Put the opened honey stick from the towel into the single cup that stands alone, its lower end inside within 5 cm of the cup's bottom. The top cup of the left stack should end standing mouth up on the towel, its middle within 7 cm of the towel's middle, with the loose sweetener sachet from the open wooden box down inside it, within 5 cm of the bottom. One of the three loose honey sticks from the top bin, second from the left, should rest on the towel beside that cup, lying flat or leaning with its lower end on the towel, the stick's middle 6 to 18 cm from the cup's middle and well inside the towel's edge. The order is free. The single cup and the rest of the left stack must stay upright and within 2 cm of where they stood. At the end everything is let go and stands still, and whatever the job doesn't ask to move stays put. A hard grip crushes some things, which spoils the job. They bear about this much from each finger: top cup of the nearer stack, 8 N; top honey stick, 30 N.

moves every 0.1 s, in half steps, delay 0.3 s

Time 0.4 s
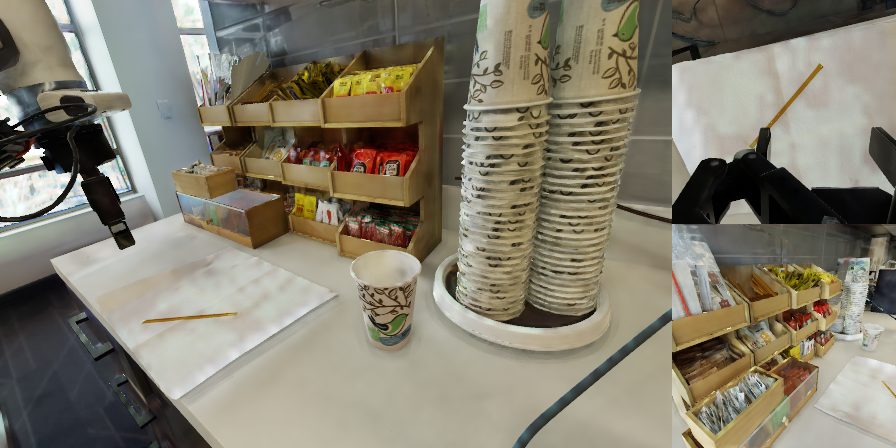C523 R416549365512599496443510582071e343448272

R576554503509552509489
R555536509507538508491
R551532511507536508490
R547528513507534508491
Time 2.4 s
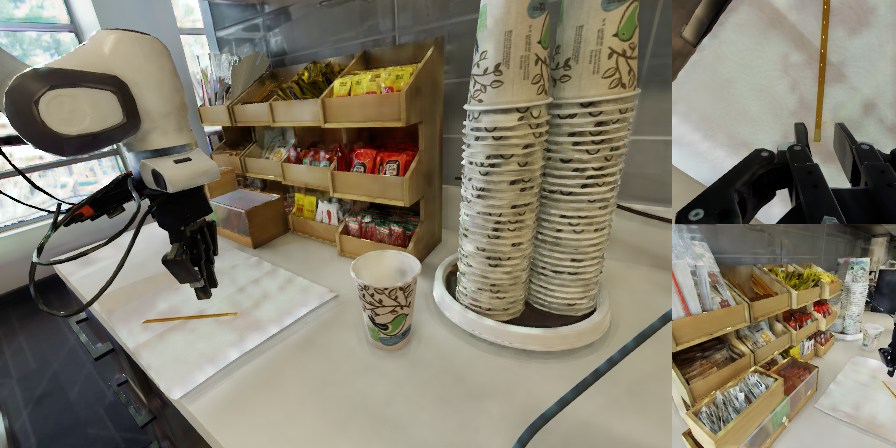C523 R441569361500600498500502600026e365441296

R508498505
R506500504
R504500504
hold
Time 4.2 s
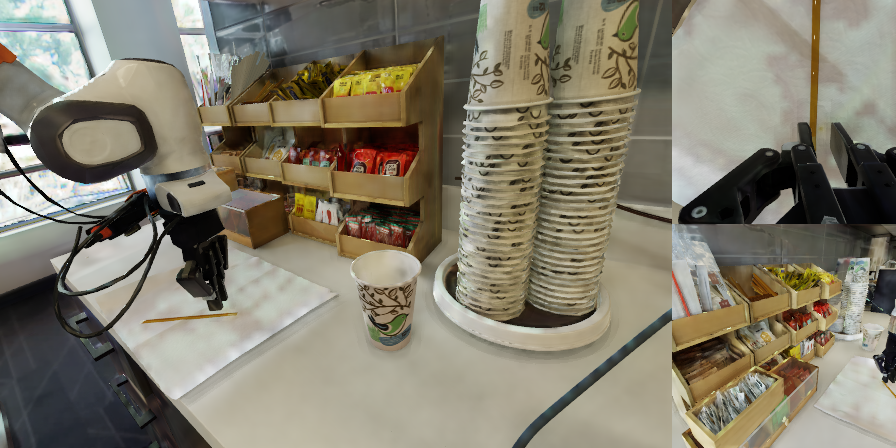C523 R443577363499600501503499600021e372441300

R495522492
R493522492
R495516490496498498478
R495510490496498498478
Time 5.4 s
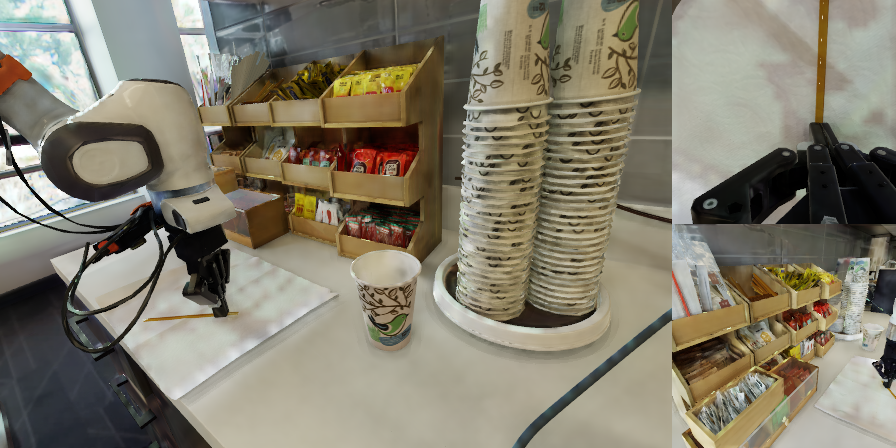C523 R443582364499600501504499600003e376441303

R495502492
R495502492
R498502494
R498502496
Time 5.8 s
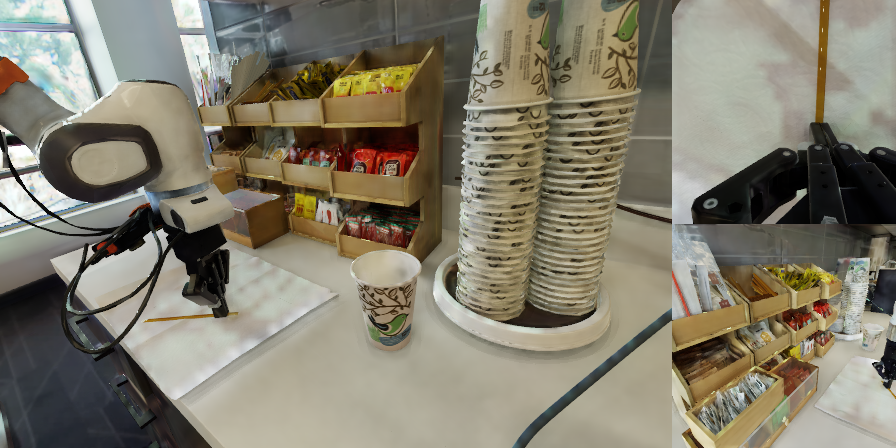C523 R443582363500600501503499600003e376441303

hold
hold
hold
R502456500
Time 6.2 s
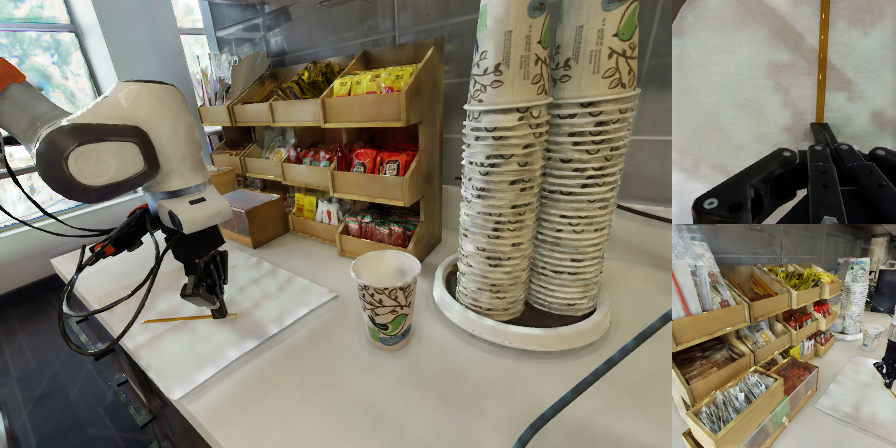C523 R442583363500600500503500600002e374441302

R504410500498500500497
R520370501495508490498
R541340507495514480498
R559346510492522470498
R567364510488528465498
R573386509486532463497
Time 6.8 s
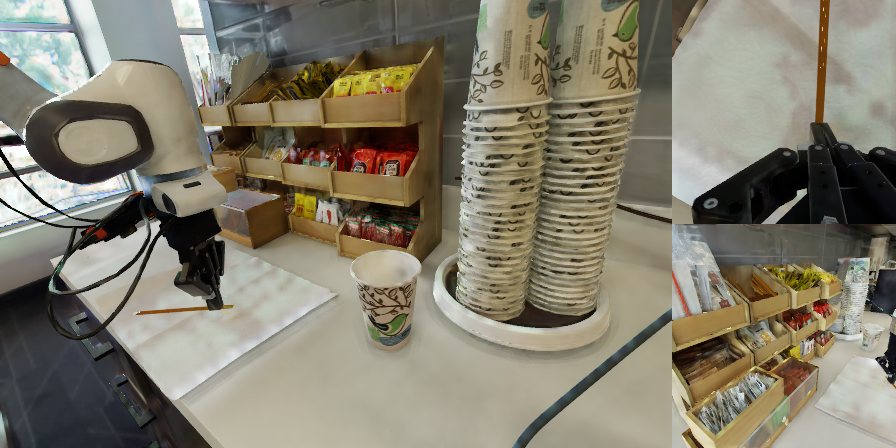C523 R444572361503600498505502600002e368441299

R575400509486532463497
R579406511486534465497
R581404513488534465498
R583402515488534465497
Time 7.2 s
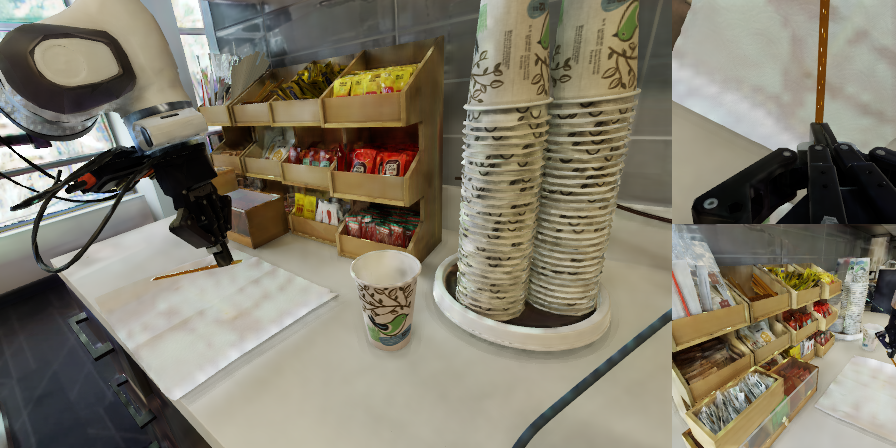C523 R454555361522597489520506598002e359441296

R581402517488534463498
R581406519488534463497
R582408521488534465497
R584410523488534465498
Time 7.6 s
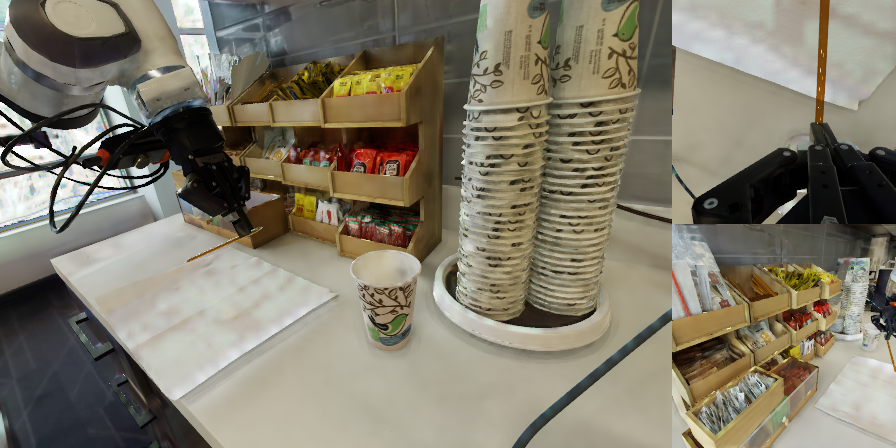C523 R464544360537591479535508593002e357441299

R586410525490536465497
R586412527490536465497
R586412527490534465497
R564438528494526476497
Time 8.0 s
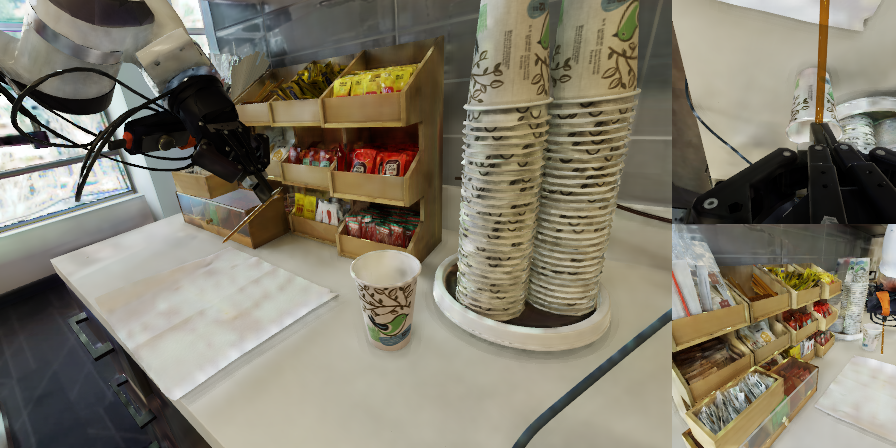C523 R476530359552577463553506585002e361441304

R542462527499516490497
R524482525504508498498
R513486519504506502497
R507484516
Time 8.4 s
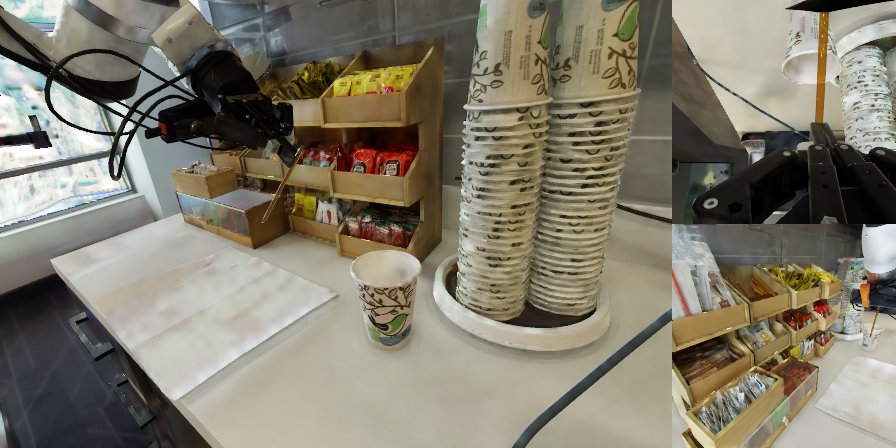C523 R484522360558566452563501578002e368441307

R505484516
R505488516
R503496512
R498502506
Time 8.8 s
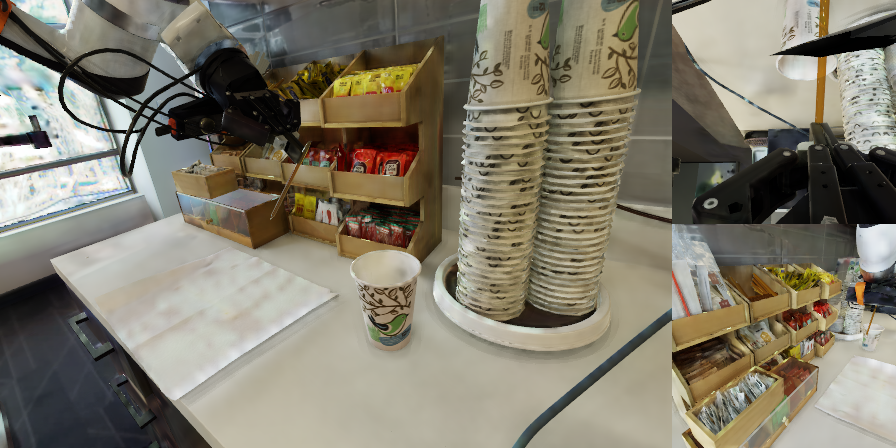C523 R486520361557566451565500576002e371441308

R496504502
R494504500
R494502500
R494500500
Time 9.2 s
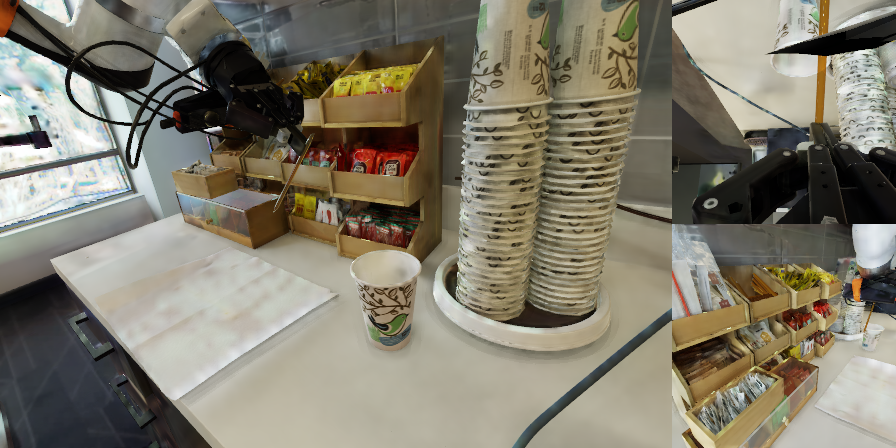C523 R487519362556567451566500575002e373442308

R494500500
R496498498
R498498498
hold
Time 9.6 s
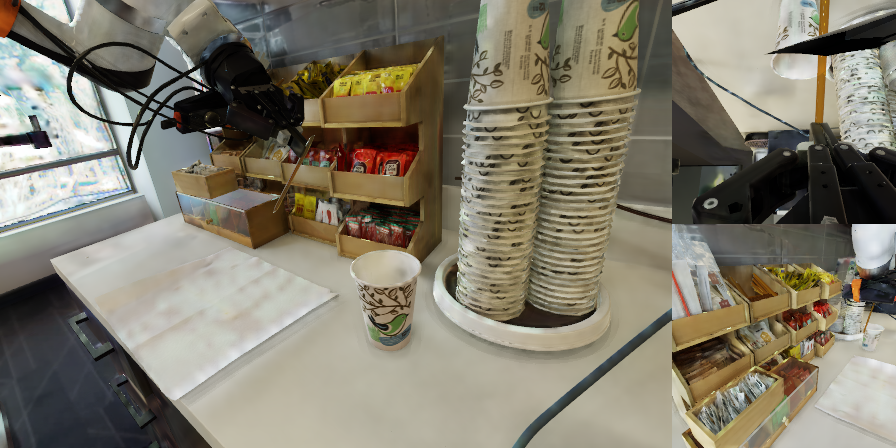C523 R487520363556567451566500575002e373442308

R498498498
R498498498
R500498496
R500498496
R500498496
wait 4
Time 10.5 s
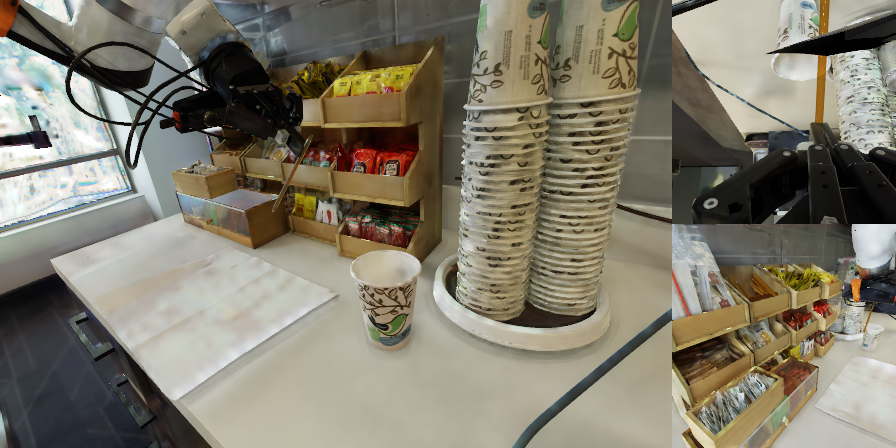C523 R487519363556567451566500575002e373442308

hold
hold
hold
hold
hold
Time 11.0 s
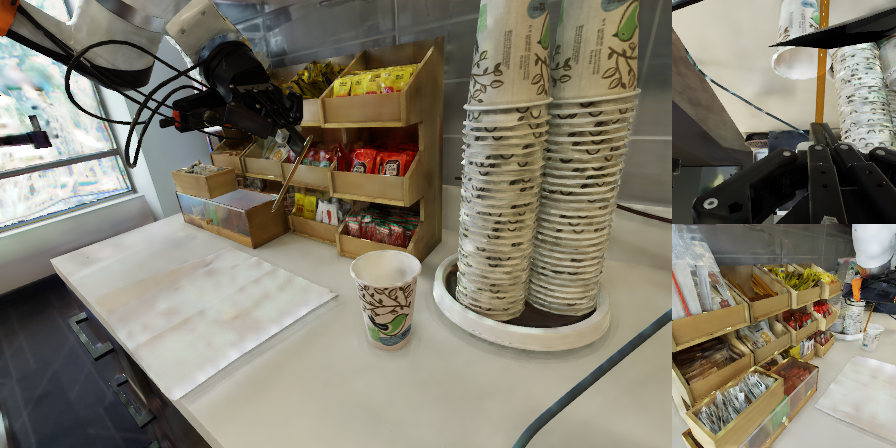C523 R487520362556567451566500575002e373442308

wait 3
R523498482498498496497
R548494463493498492497
R569490445491498489497
R584488438489496485497
R590490438489496485497
R590492440489496485497
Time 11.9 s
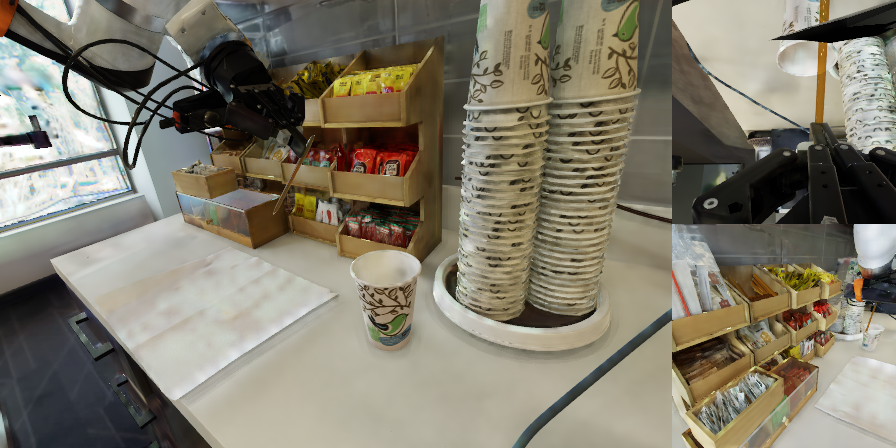C523 R489519359556566450567501575002e373442308

R591494444489496487497
R591496446489496487497
R593498448489496485497
R593506450489496485497
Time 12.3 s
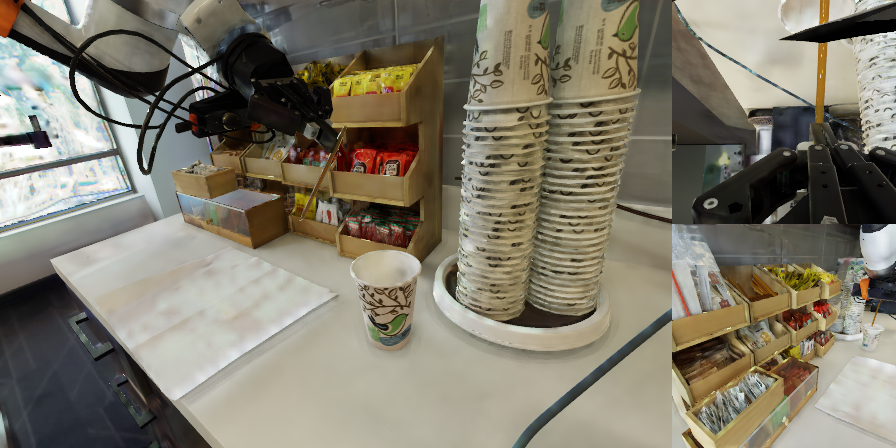C523 R499516348559560446567501574002e375442307

R595512452491496483497
R591518456493496484497
R569546478495496486497
R548572497495496488497
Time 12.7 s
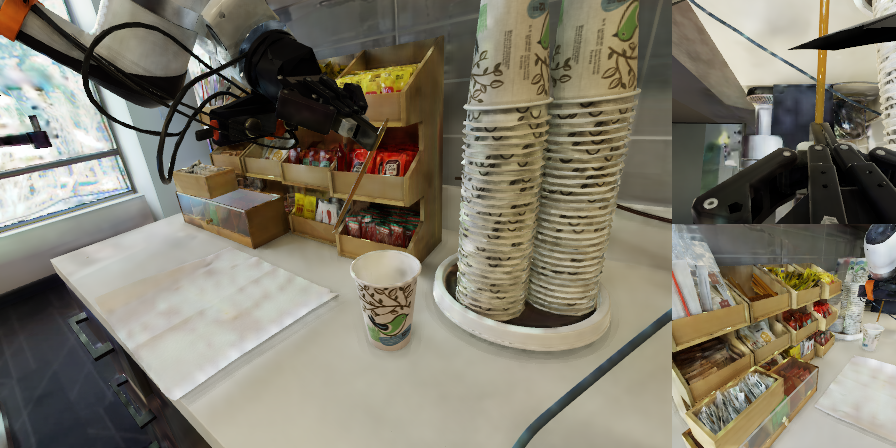C523 R511515337563551442567502575002e380442306

R531578512497496488497
R517590519497496490497
R509592521497496490497
R507582522497498490497
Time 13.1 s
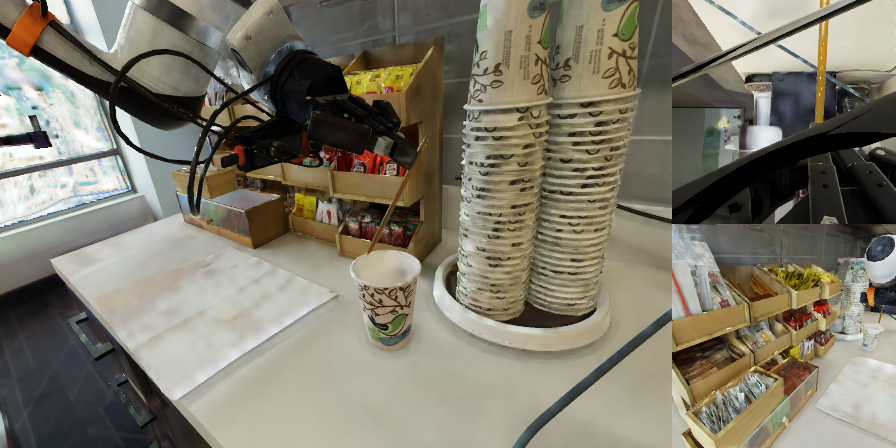C523 R517521332565547441566502575002e385443306

R505572520497498490497
R507560520499500490497
R507550518499498492497
R509542517499498492497
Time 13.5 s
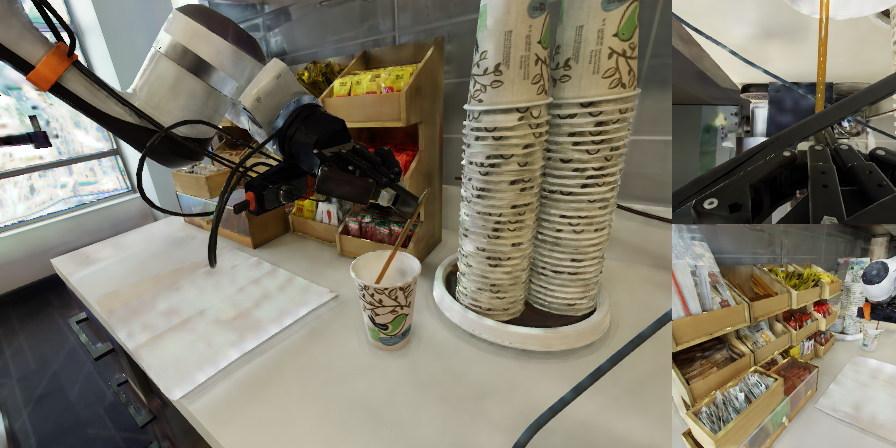C523 R517534333567545441566502575003e392445307

R509528513499498492497
R509524513499498492497
R509520513499498492497
R509520513499498492497
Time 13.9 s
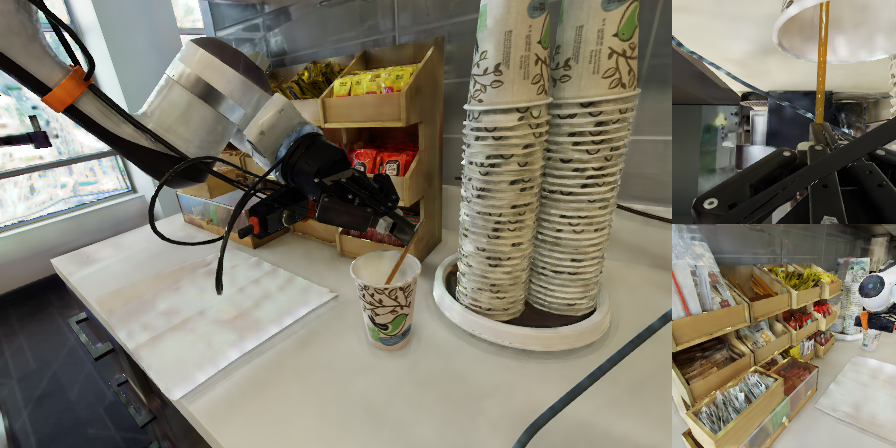C523 R516542334567545441566502575003e396446308

R509522513499498492497
R509524513499498492497
R509524513499498492497
R511518511499498492497
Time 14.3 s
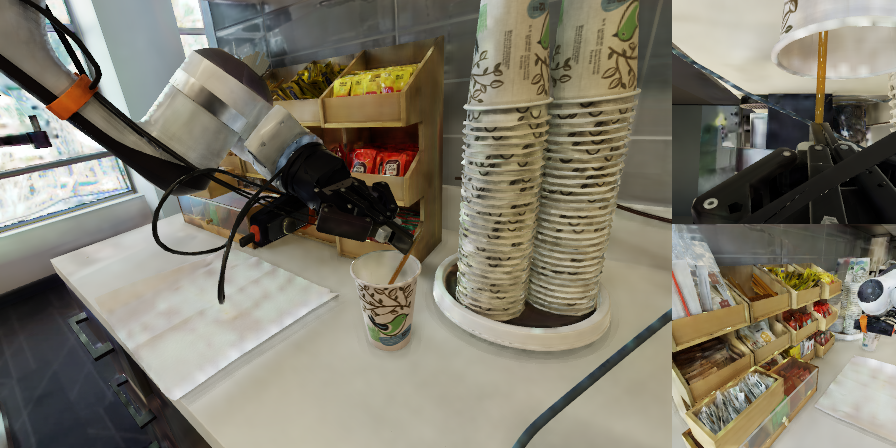C523 R516544334567545441566502575003e398447308

R511512511499498492524
R513506511499498492524
R513504511499498492522
R513504511500498494512
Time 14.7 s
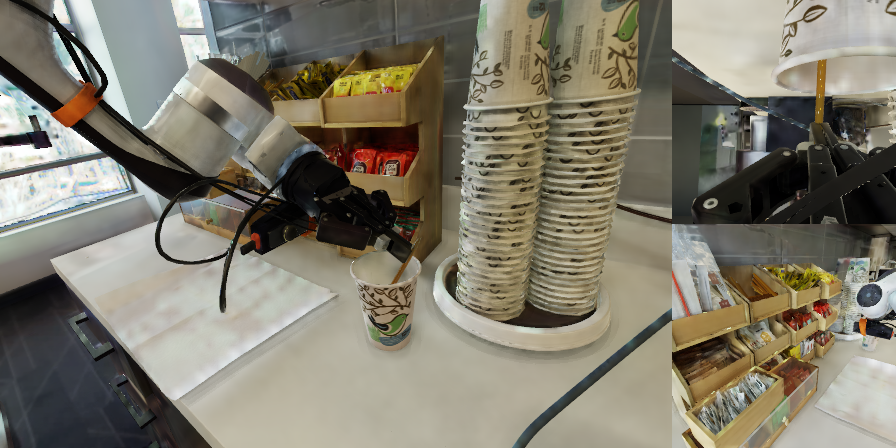C523 R516547335567545441566502575003e399447309

R513504511500498494500
R511504509
R508504507
R507500508
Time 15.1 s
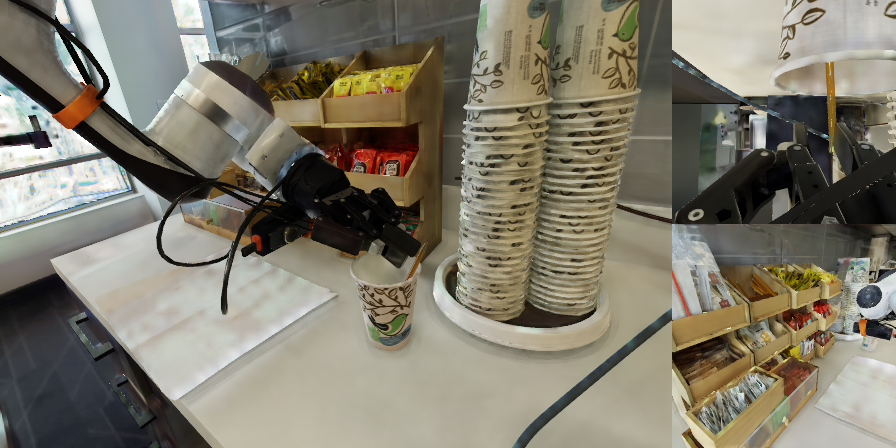C523 R516547335568543441565501576026e400448309

R506498506
R504498504
hold
hold
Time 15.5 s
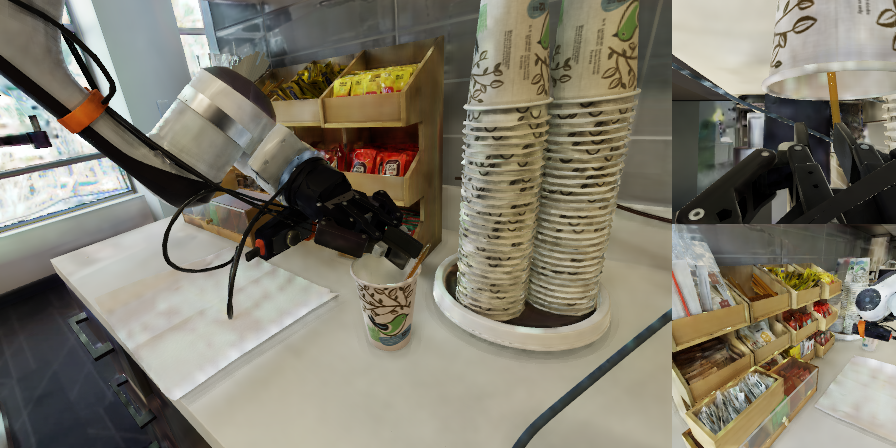C523 R517548336569542441565500576026e401448309

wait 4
R473472520500500500508
R449444541500500500508
R435414556496496494515
R430390563493490488509
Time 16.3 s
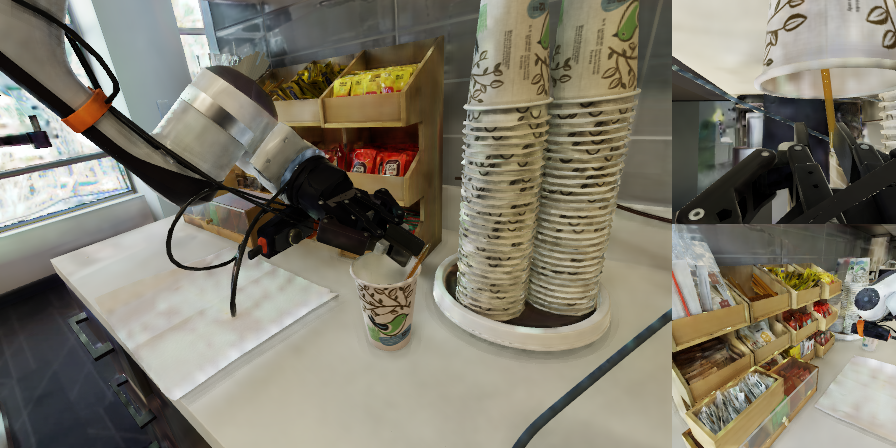C523 R517548336569542441565500576027e401448309

R453392545489482479514
R473406522484478473508
R494420500482474469513
R508432493482472465507
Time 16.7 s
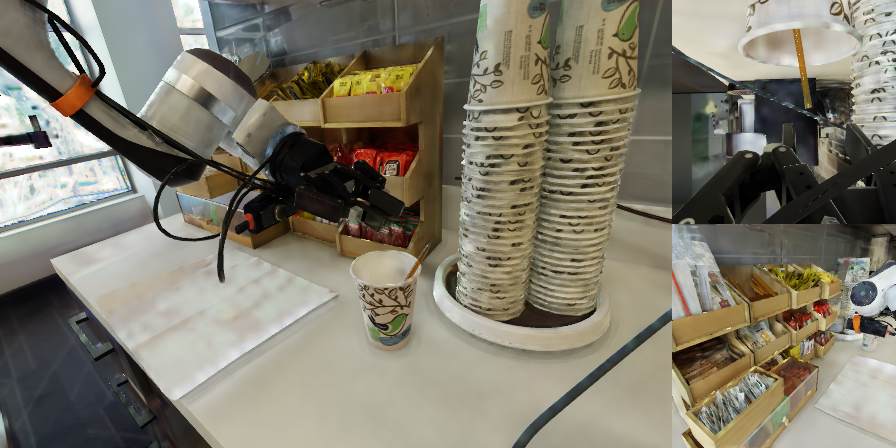C523 R512537346573538443562497578044e396446310

R512438493484470465512
R514438495484470465507
R514436495484470465512
R514434495484470465507
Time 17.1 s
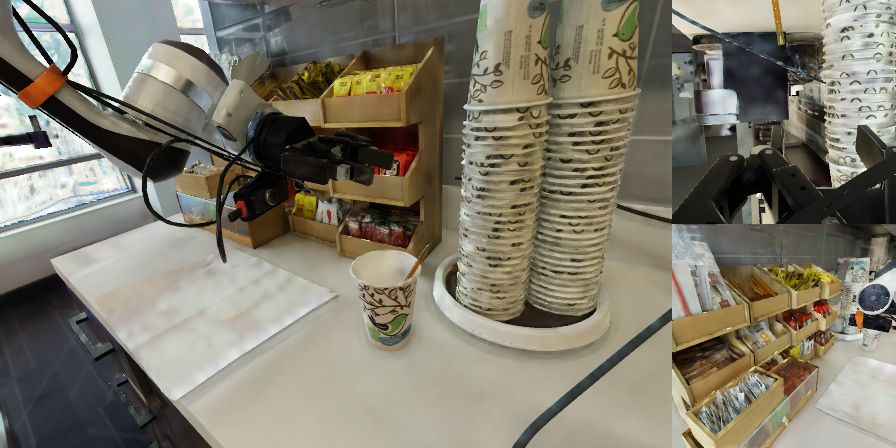C523 R513523351586518453548496587060e388444310

R514434495484470463512
R512434495484470463507
R524434494486472465512
R534434494486472467507
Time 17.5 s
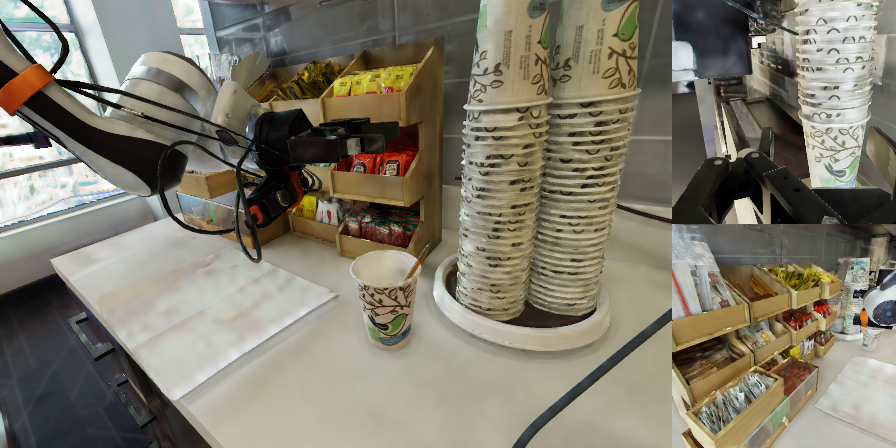C523 R518514353594497467533496594074e387443309

R535448488490480477508
R531468484493488486500
R525486486498494494500
R521492491
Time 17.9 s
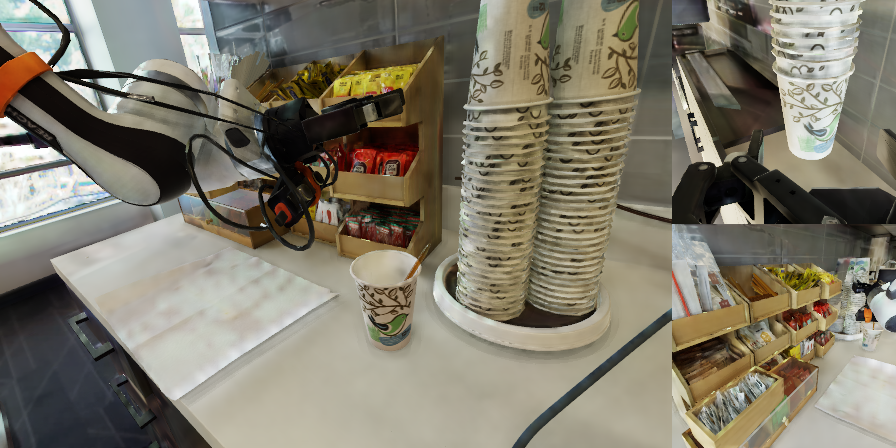C523 R523503354596477482519499598087e387443308

R524496494
R526498492
R526500492
R527502490500498502500
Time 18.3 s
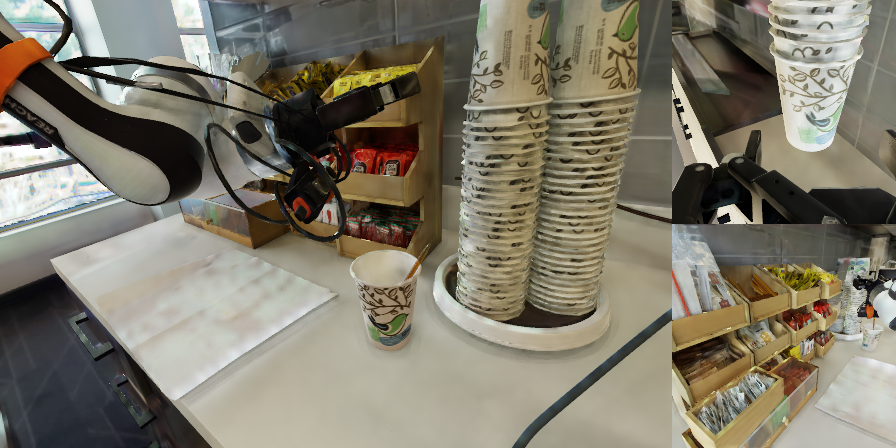C523 R526501353595474484517500599088e388443307

R524504492
R518506493
R512508493
R510508495
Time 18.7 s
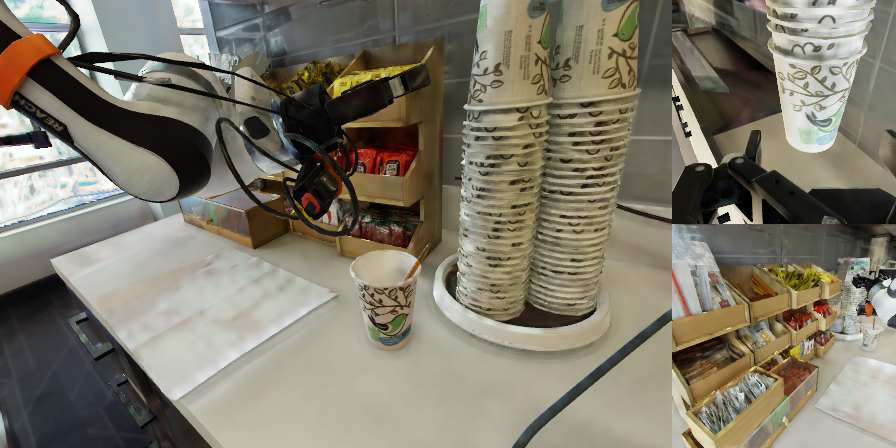C523 R529499352595473484517500599088e389444307

R508508495
R508508495
R508508495
R506506498
hold
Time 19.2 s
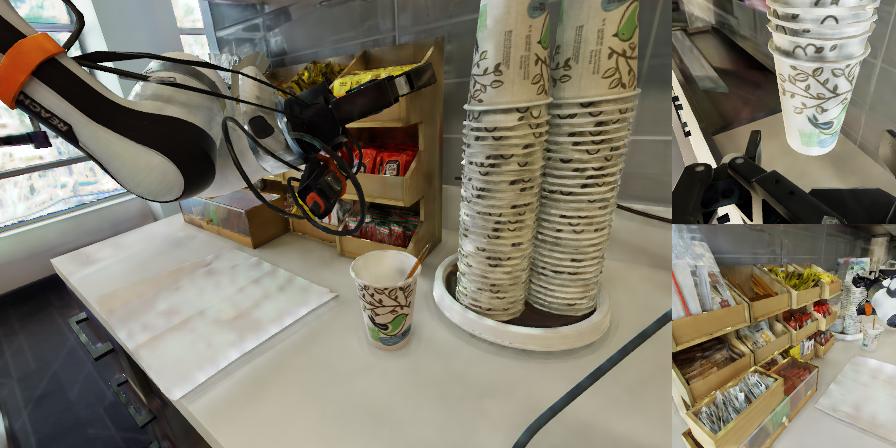C523 R529499352595473484517500599088e390444307

hold
R498500504
R496500502
hold
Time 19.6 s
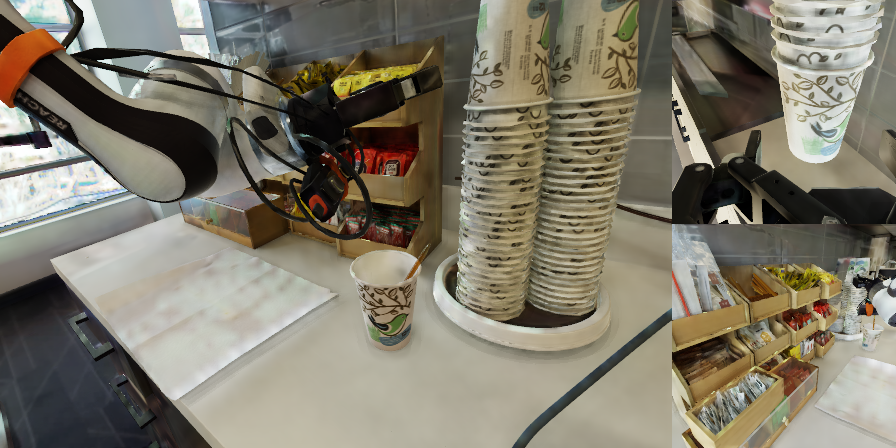C523 R530500351595474485516500599088e390444307

hold
hold
hold
R522494499
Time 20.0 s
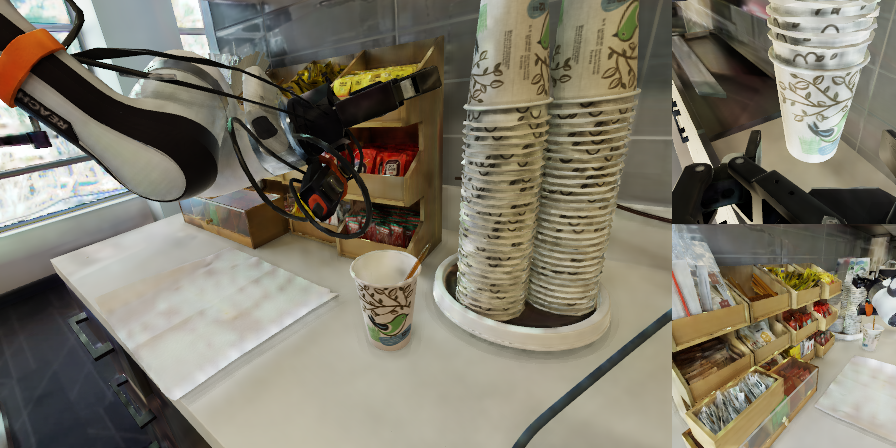C523 R530500352595474485516500599088e390444307

R546488499
R568484500
R578484499
R564492498
R558494498
R552494499
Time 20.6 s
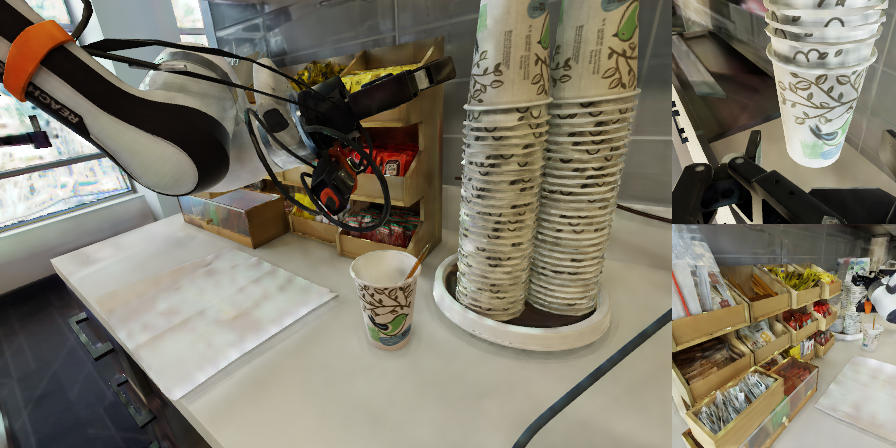C523 R536498351595474485515499599088e393445306

R548492499
R538494498
R534496498
R530496498
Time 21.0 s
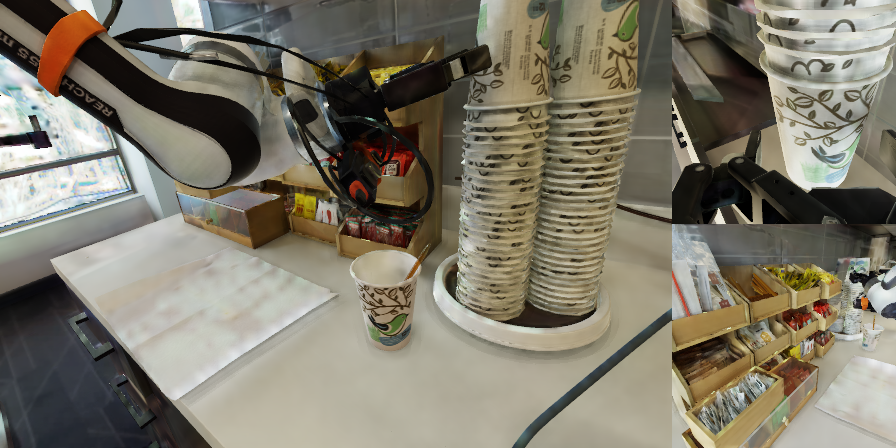C523 R542497351595474485515498599088e397446306

R528496498
R528494498
R528494498
R528496498
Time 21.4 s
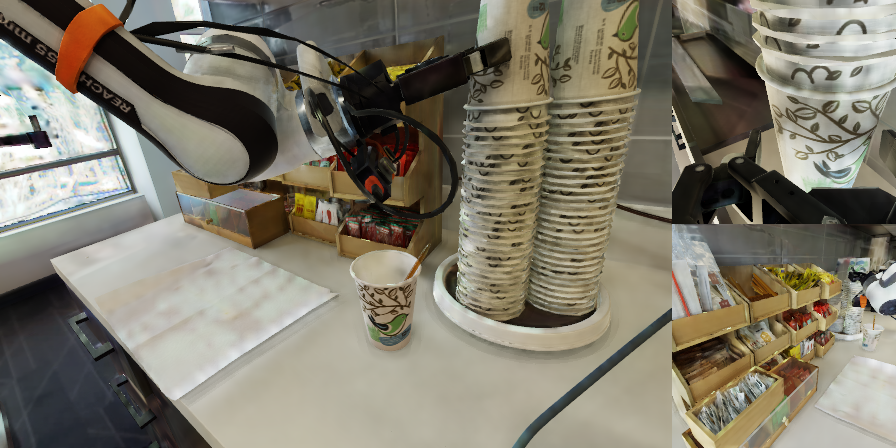C523 R547496350595474485515498599088e400447306

R526496498
R520498499496500502486
R514500499496500502486
R510500501496500500489
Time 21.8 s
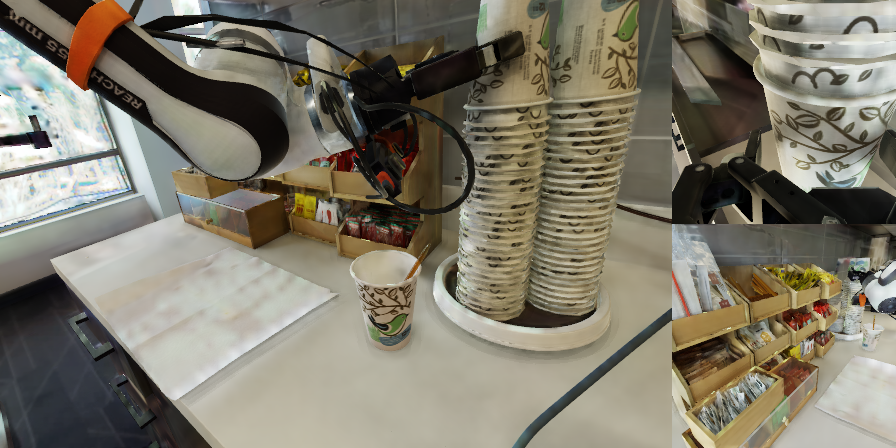C523 R550495350595474485515498599088e401448306

R508500501
R508500501
R506500500
R504500500
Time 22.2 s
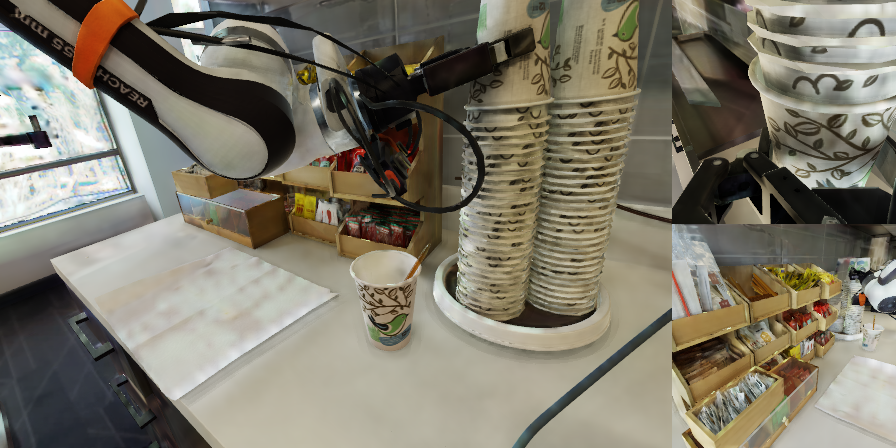C523 R551495350595474485515498599073e402448306

hold
hold
hold
hold
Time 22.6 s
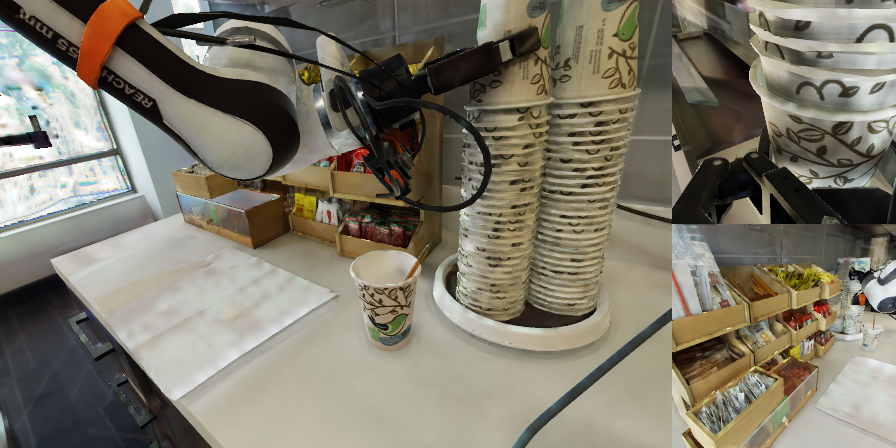C523 R551495349595474485515500599073e403448306

hold
hold
hold
hold
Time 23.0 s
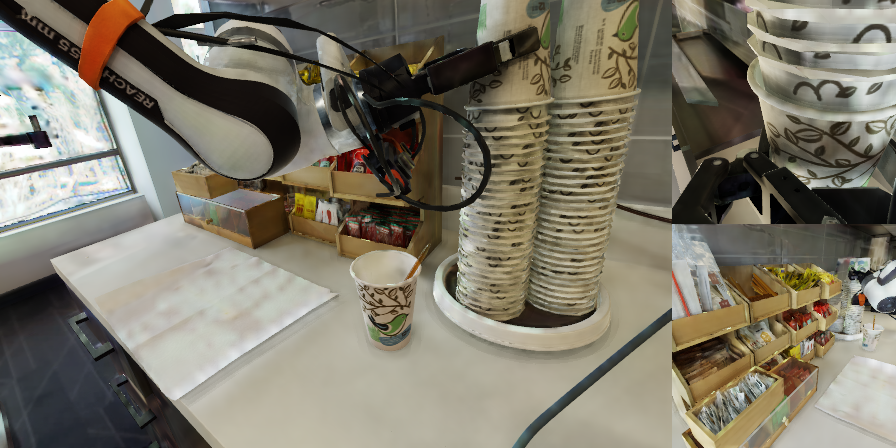C523 R551495350595474485515500599073e403449306

R498502498
R498506498
R498510498
R498514498
R498514498
R498514498
R496512496
R496516496
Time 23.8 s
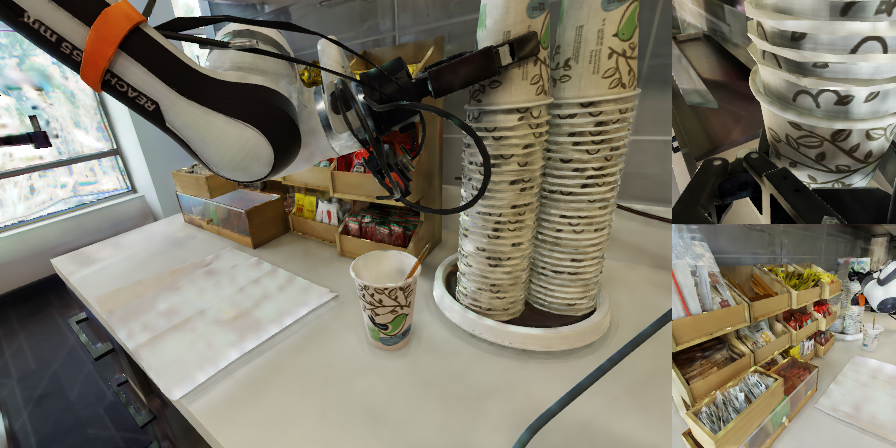C523 R552496350596475485515500599073e403449306

R496516496
R496514496
R494514496
R494514496
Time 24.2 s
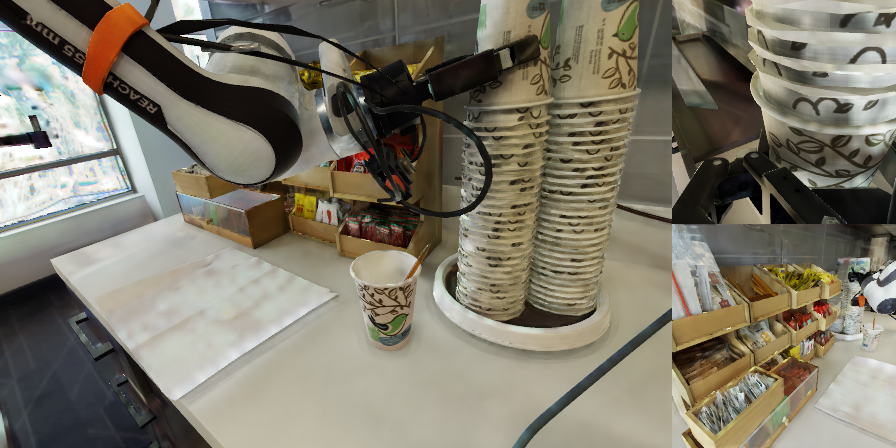C523 R552497350596474486515500599073e404449306

R494514496
R494514496
R494514498
R494514498
R496514498
R496514498
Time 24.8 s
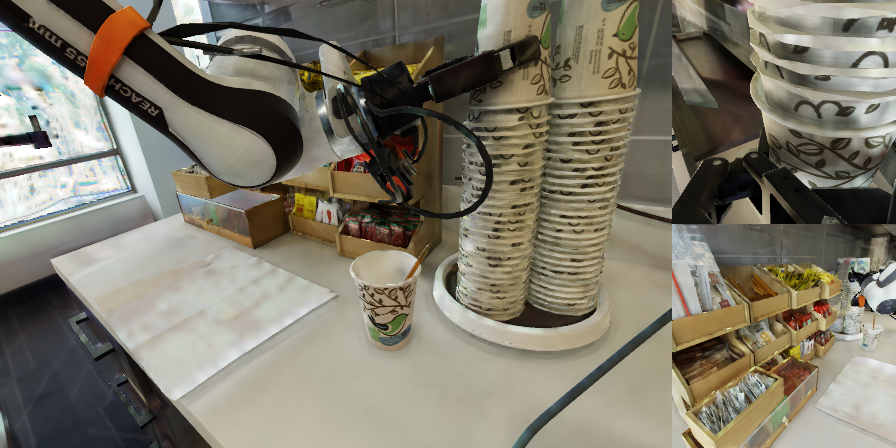C523 R552497350595474485515500599074e404449306

R496512498
R498512500
R498512500
R498512500
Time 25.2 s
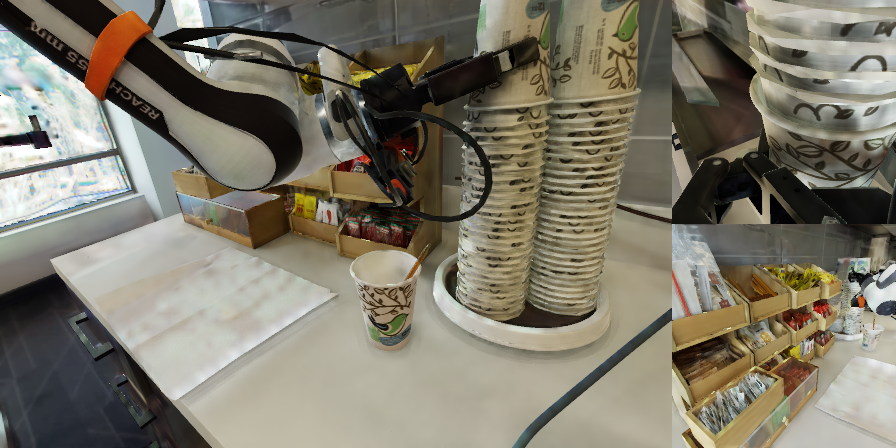C523 R551497349595473485515500599074e404449306

R498512500
R498512500
R498510500
R498510500
R498510500
R498510500
R498510500
R498510500
R498496500
R498482500
R498460500
R498438500
R498406500
R500376496
R501354492
R501346492
R499348492
